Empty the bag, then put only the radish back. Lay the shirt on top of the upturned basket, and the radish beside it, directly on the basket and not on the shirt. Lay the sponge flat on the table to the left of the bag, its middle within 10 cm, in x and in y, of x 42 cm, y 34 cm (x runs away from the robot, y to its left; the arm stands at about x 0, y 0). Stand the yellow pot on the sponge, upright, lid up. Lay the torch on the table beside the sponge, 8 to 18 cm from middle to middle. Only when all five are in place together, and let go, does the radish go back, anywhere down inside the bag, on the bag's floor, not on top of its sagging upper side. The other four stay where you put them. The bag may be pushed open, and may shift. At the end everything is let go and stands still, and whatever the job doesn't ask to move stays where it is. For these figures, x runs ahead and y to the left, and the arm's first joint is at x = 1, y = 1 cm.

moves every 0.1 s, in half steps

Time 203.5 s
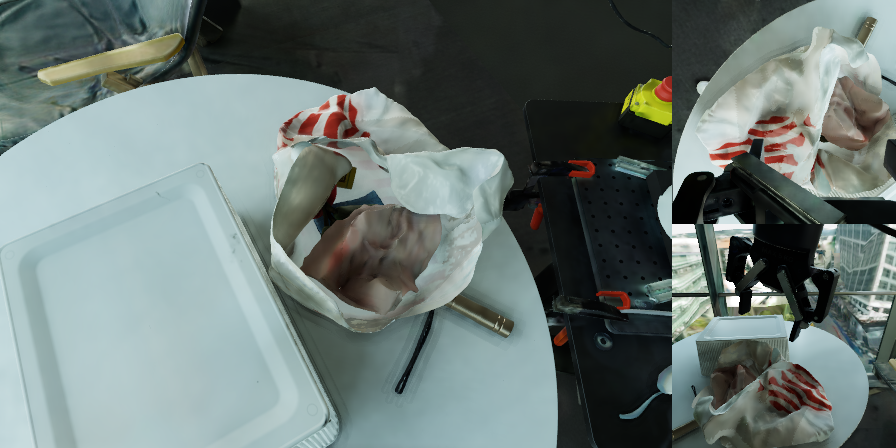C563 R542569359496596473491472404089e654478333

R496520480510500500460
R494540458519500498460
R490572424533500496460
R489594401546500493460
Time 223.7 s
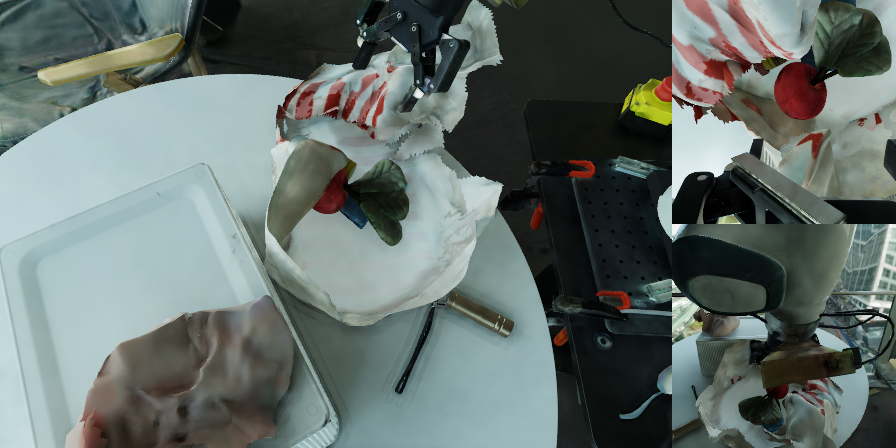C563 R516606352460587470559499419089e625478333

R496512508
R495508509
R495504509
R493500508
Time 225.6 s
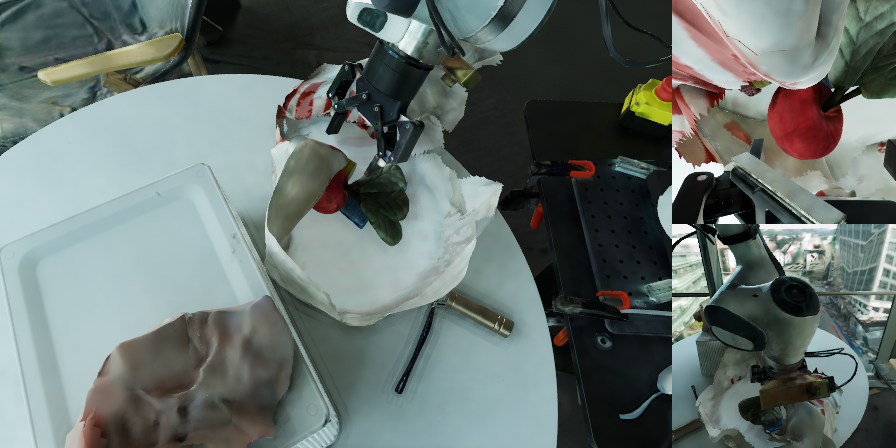C563 R507629344459586470559499419089e600487331

R452580485
R460558491
R469536497
R477522498
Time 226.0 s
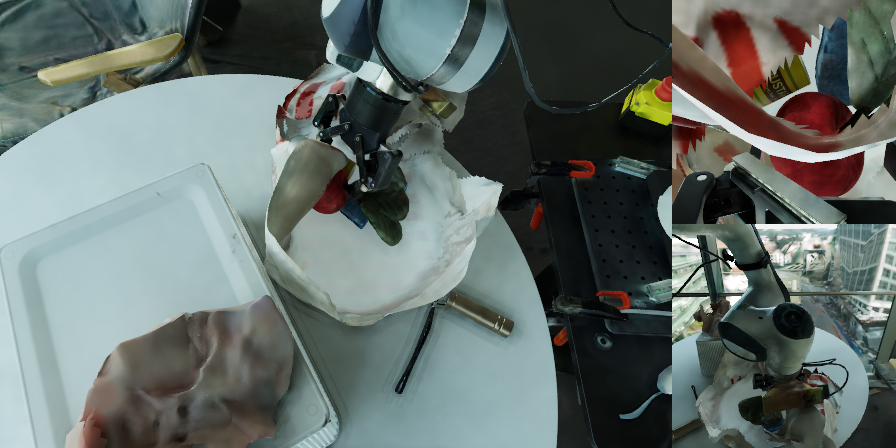C563 R501642342460586470559499419089e588495331

R483514498
R486510499
R489504499
R493502501
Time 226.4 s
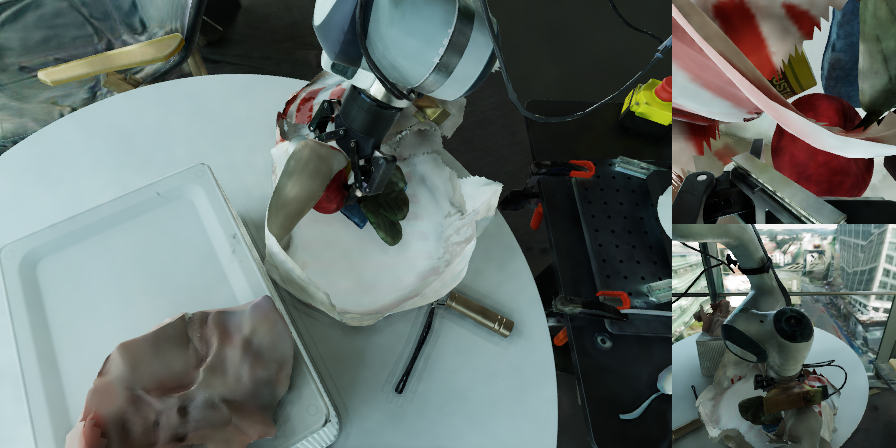C563 R500643341460586470559499419089e586497331

R496500501
R496498501
R496498501503500500460
R498496501503500500460
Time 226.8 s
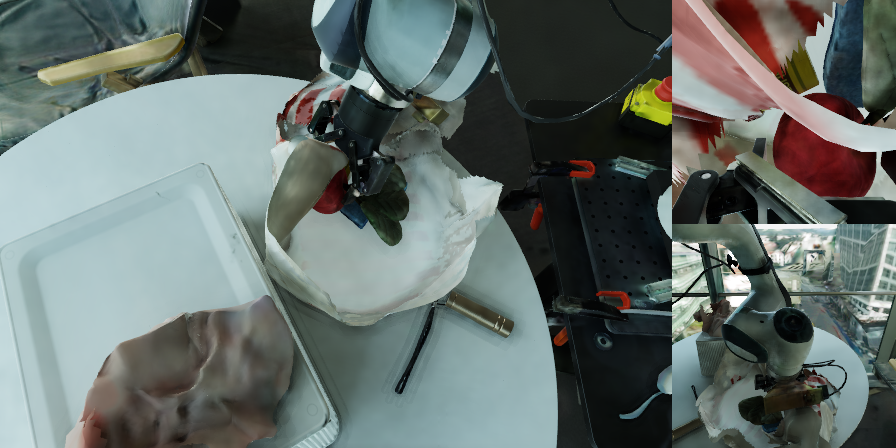C563 R499644341460586470559499419086e586497331

R498498501502500499460
R500498500502500499460
R500498500500500500460
R503500500500500500460
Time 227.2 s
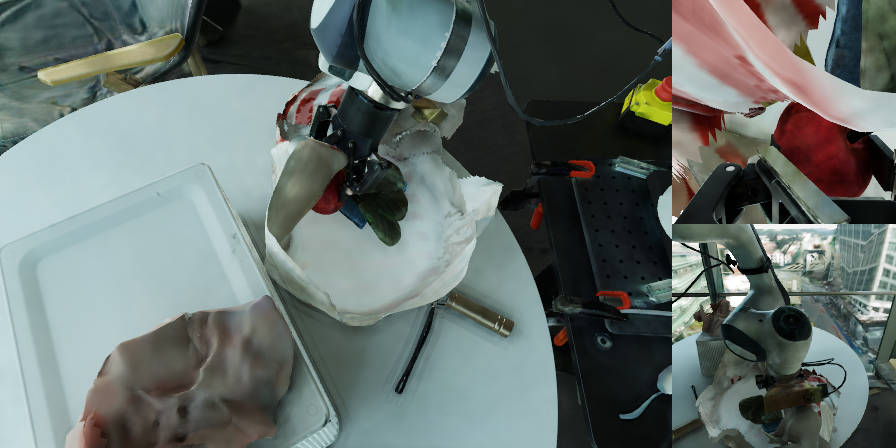C563 R499643341460587471559500419065e586497330

R501500502500500500460
hold
hold
hold
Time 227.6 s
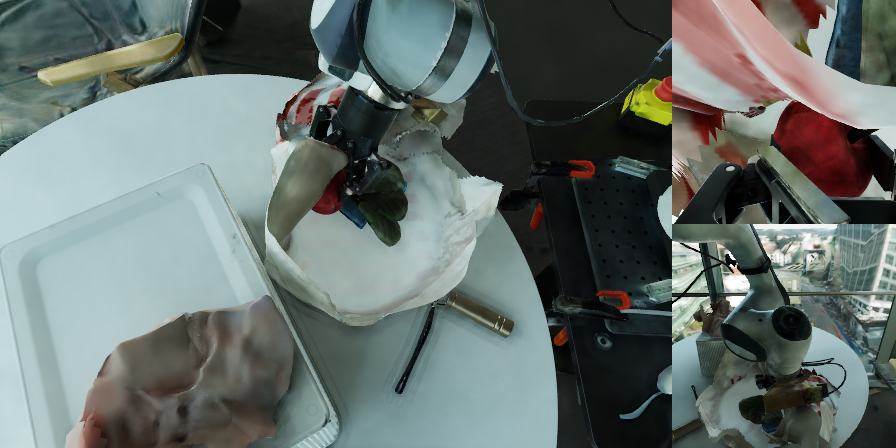C563 R499643341460587471559500419065e586497330

hold
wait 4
R513480513
R524460527
R536436541
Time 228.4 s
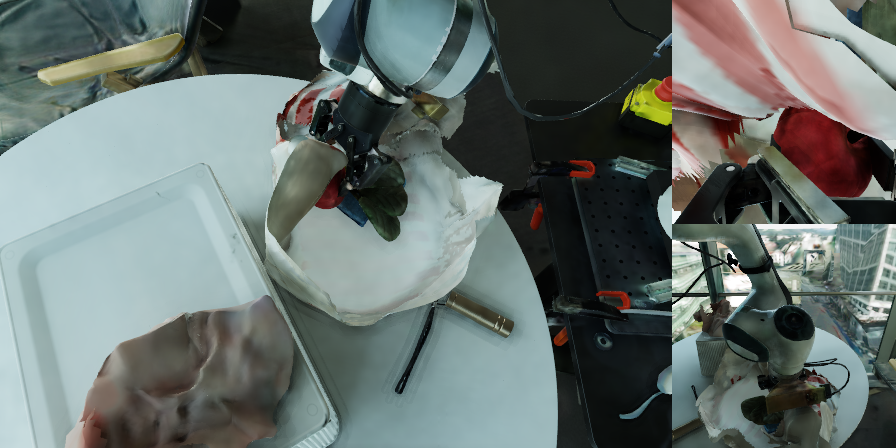C563 R499642345459587472558501419065e587496331

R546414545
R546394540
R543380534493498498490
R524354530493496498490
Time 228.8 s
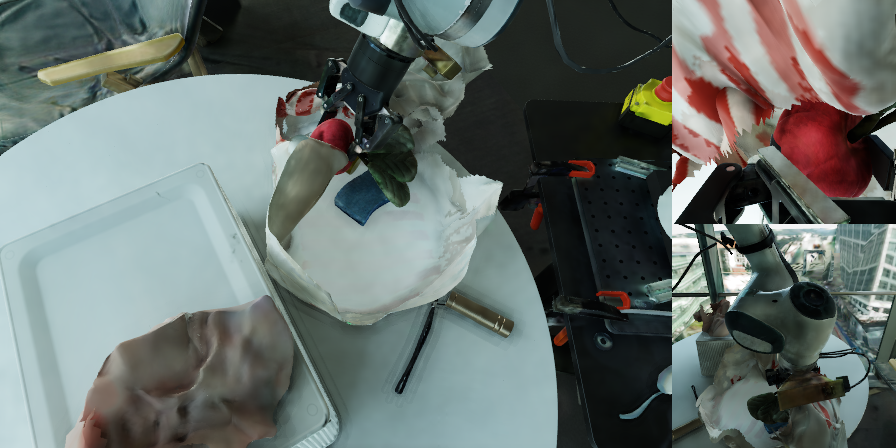C563 R502630353459587473559503419065e596490332

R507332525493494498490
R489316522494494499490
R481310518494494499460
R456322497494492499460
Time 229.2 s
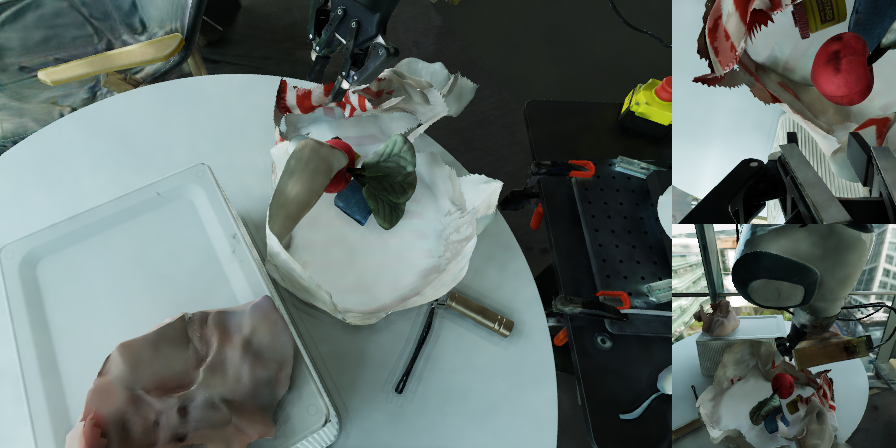C563 R499608358459587471561502421043e609483334

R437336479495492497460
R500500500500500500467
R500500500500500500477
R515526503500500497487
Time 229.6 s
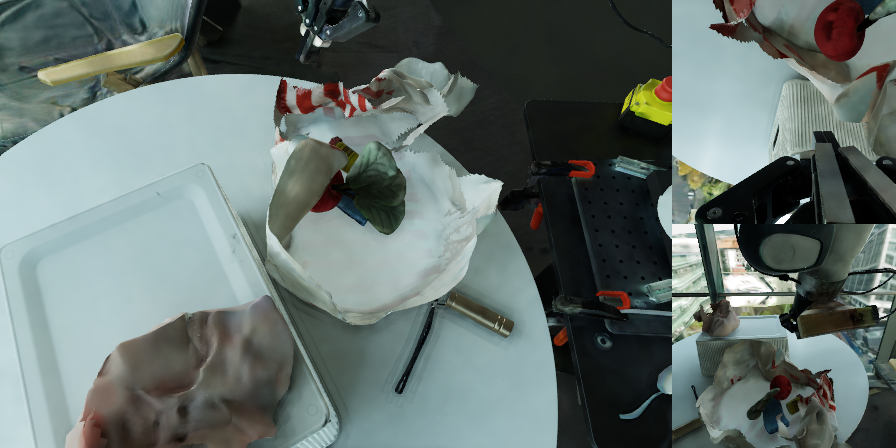C563 R494594357458585468563502422004e614481334

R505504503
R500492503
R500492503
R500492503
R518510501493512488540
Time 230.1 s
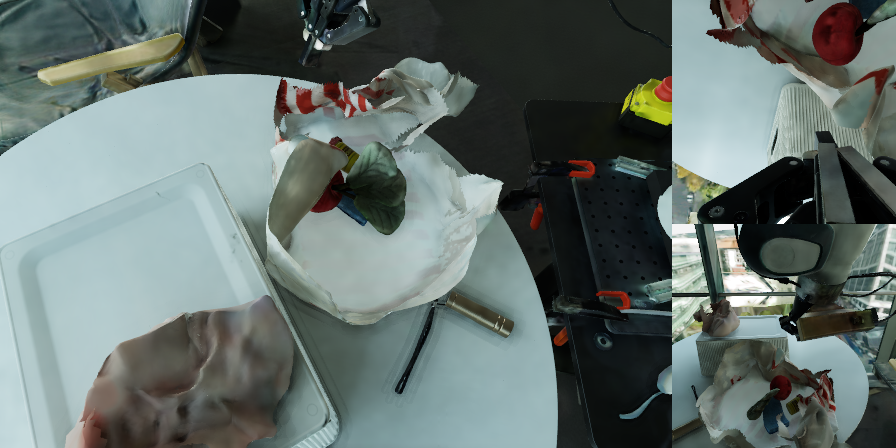C563 R494596357459585468562501422002e613481334

R534528498485526476540
R553546496476540460540
R569564493471548451539
R575570494468552448530
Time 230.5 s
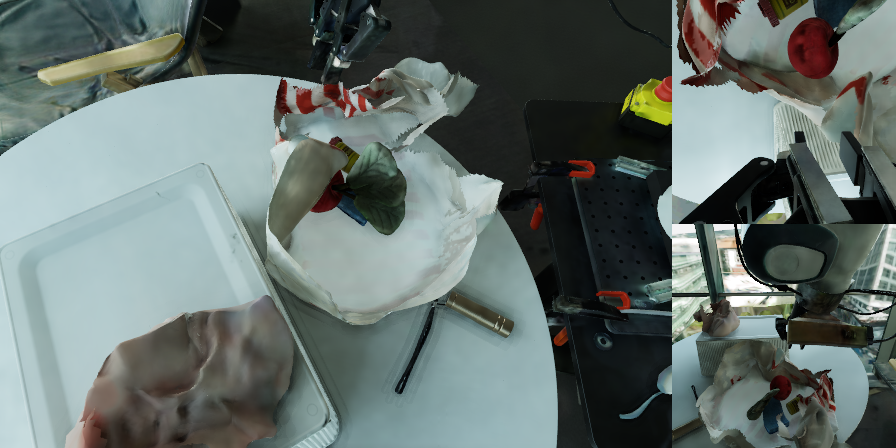C563 R500601356466587465545482412036e612482334

R577574494469554446521
R577572494468554444511
R577572494468554444500
R575568494469552446500
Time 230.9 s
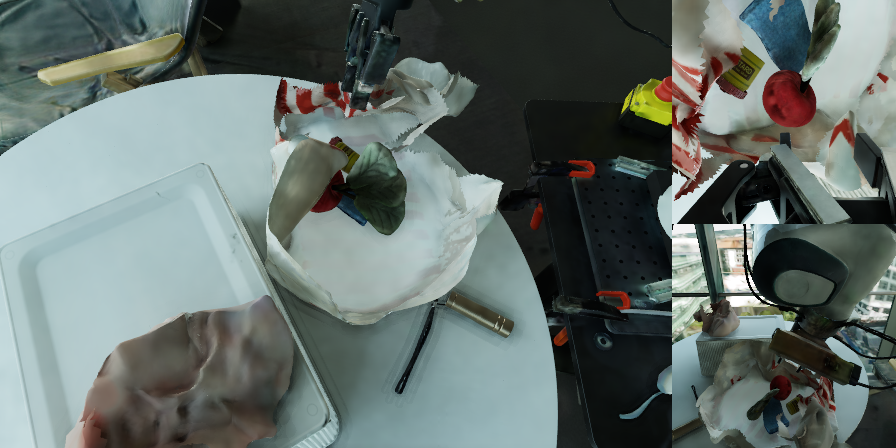C563 R510611355477587457513459410052e608484336

R572564493470550447500
R552544494479534461500
R532526495488520476500
R516510495491510486500
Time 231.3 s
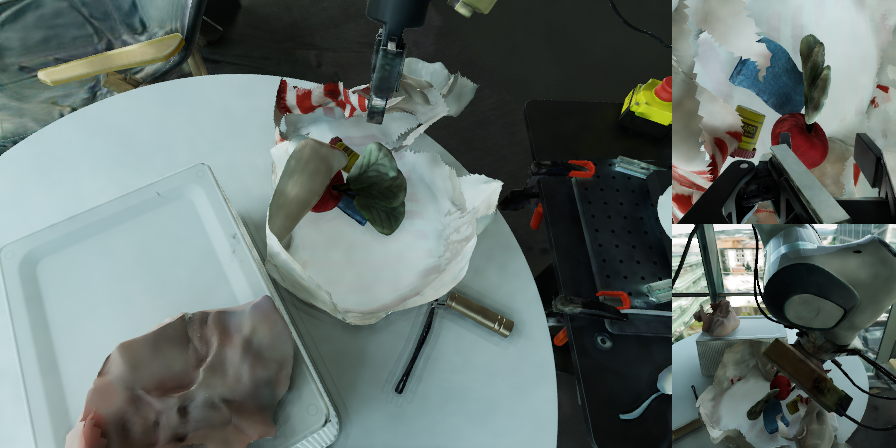C563 R517618355484587452492451413052e605485337

R509500495495506491500
R506498495495506494500
R507498497495504494500
R506498498496504495500
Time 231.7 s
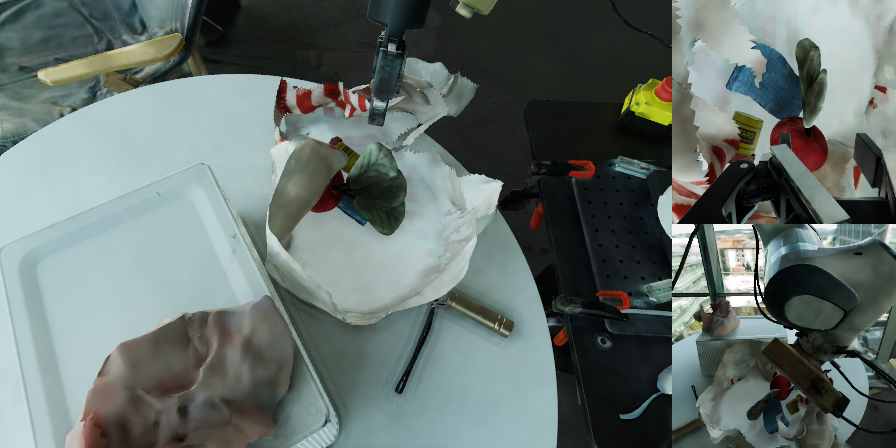C563 R517618354485586451489450414052e604485337

R503498500
hold
hold
hold
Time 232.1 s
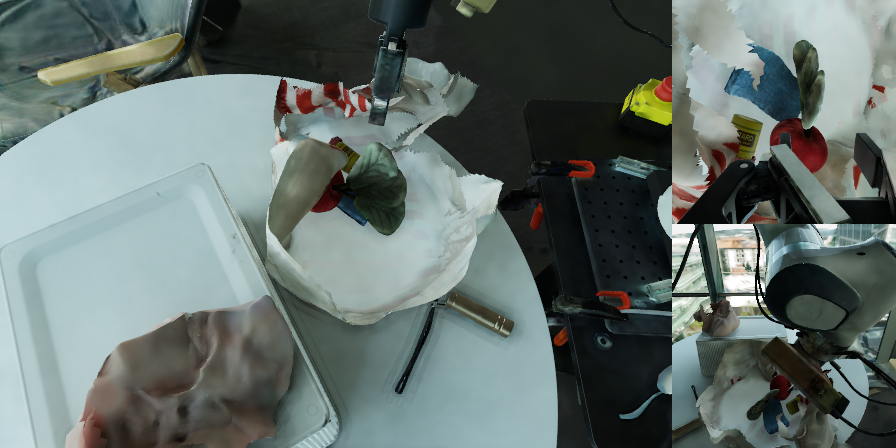C563 R517618354485586451487449415052e604486337

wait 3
R501522489
R501544476500498497500
R497574458
R492596445
R487598449
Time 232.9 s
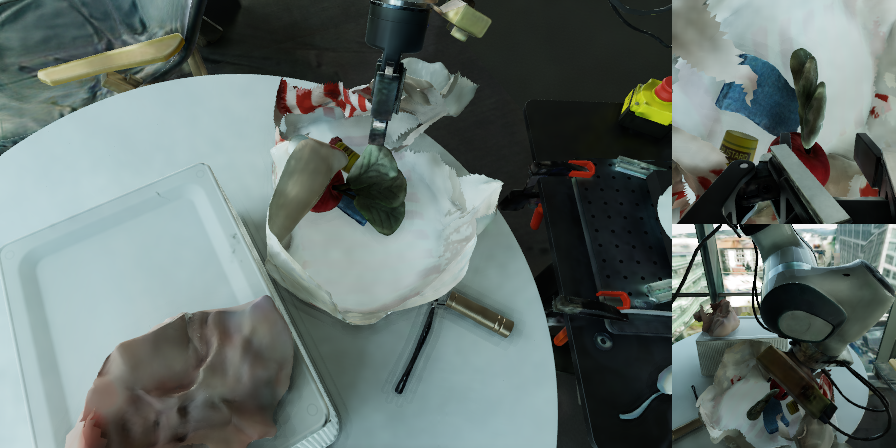C563 R518626348488585449486448416052e600488336

R486592457
R486570470504500505500
R485552481505500506500
R484536490503500507500
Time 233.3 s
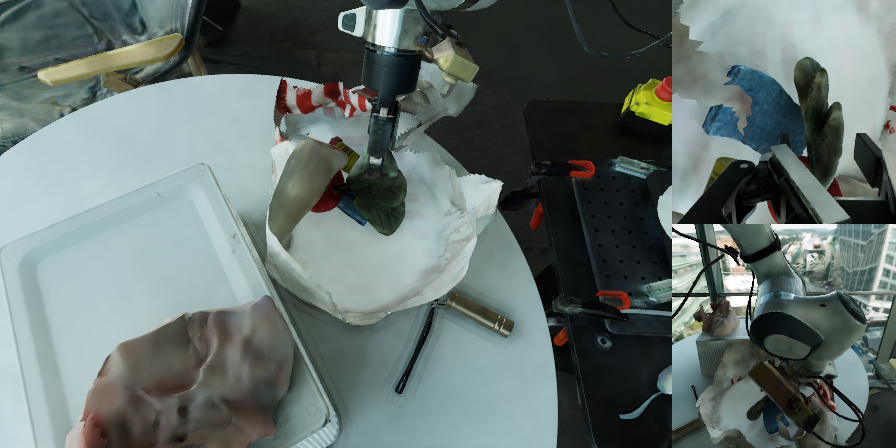C563 R517636343489585449485448416052e593492335

R484526493503500507500
R485524494503500507500
R486524496506500508500
R490522498506498508500
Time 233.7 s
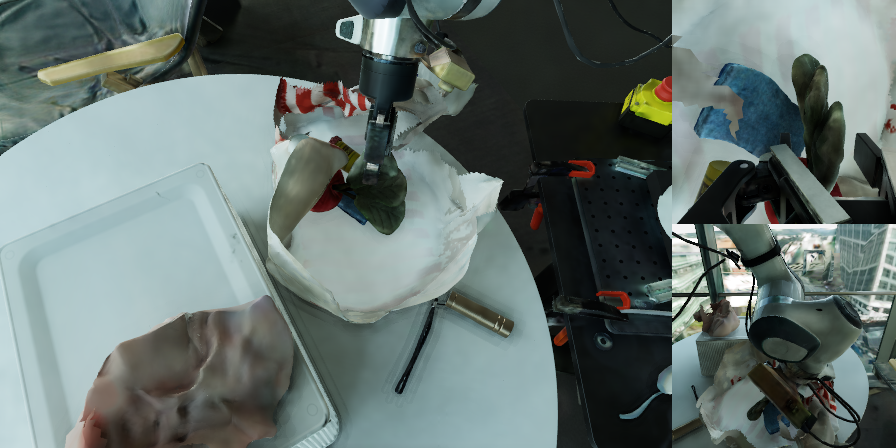C563 R516637342489585449485448416052e592493335

R492520499505498506500
R493516501505498506500
R491516502505500506500
R491514502505500506460
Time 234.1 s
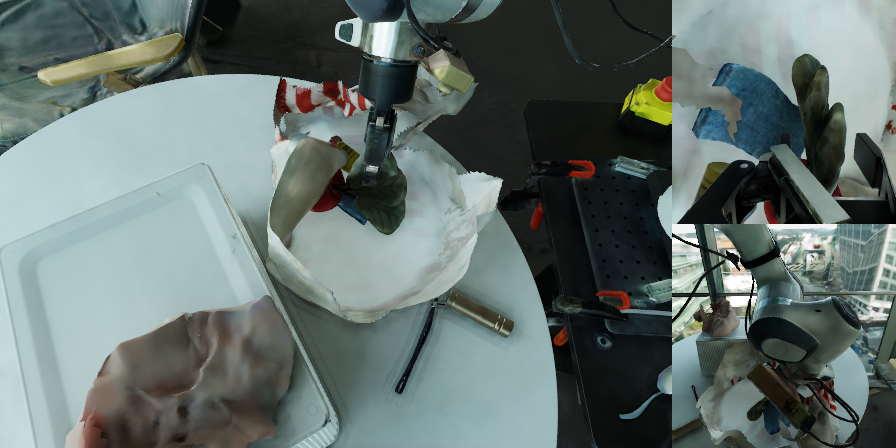C563 R516638342489585449485448416051e591493335

R491514502505500506460
R496514501504500505460
R499510498503500503462
R502504499501500502472
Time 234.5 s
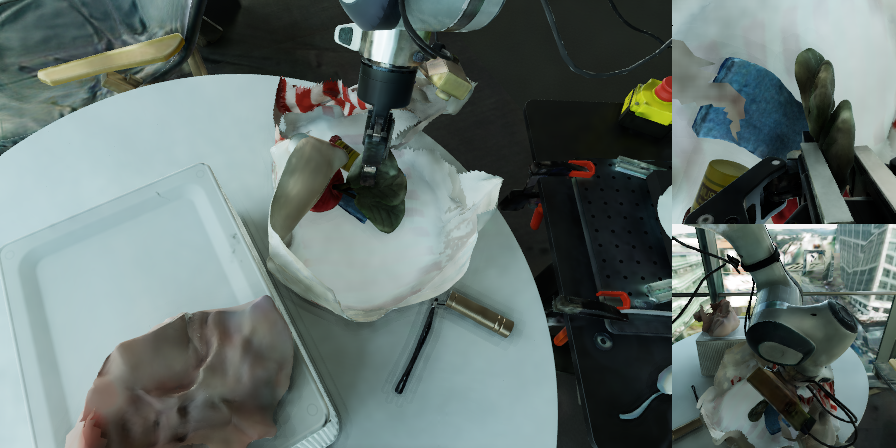C563 R515640342487586450486449415018e590494335

R502498499501500502481
R500498500501500502485
R503498500500500500486
R503498500500500500486
R503498500500500500487
hold
hold
R503498500
R503498500
R503498500
R503498500
hold
R503498500
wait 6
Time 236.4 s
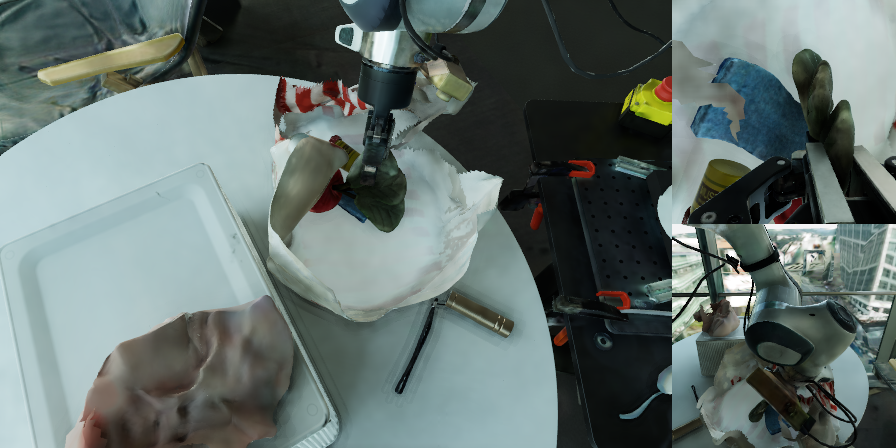C563 R515640342486586451487449415014e591494335

hold
R516482500
R530466499
R545448505
R553434508500502500490
